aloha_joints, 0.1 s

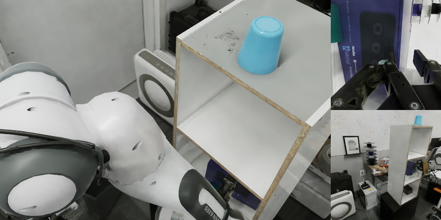R joints -9 35 -16 -127 139 118 -71, 631 -166 -111, 92 21 -34, 33 7 94, 34. Camera 197 -353 745, 43 46 -78, 73 -68 0
[-0.157, 0.617, -0.281, -2.222, 2.432, 2.063, -1.237, 0.39]

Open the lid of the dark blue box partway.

[-0.155, 0.611, -0.281, -2.225, 2.432, 2.064, -1.238, 0.39]
